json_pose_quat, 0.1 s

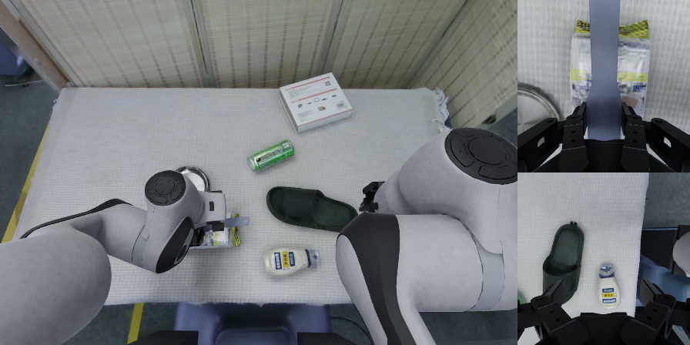R 322 -247 298, -4 -2 -100, -100 -3 4, 85. L 374 128 69, 0 0 -100, -99 -10 0, 35. Camera 213 -28 869, 37 0 -93, 1 -100 1
{"right": {"position": [0.322, -0.247, 0.298], "rotation": [0.022, 0.719, -0.695, -0.007], "gripper": 0.085}, "left": {"position": [0.374, 0.128, 0.069], "rotation": [0.001, 0.743, -0.669, 0.003], "gripper": 0.035}}

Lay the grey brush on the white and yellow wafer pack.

{"left": {"position": [0.370, 0.132, 0.070], "rotation": [-0.001, 0.742, -0.670, 0.001], "gripper": 0.000}}
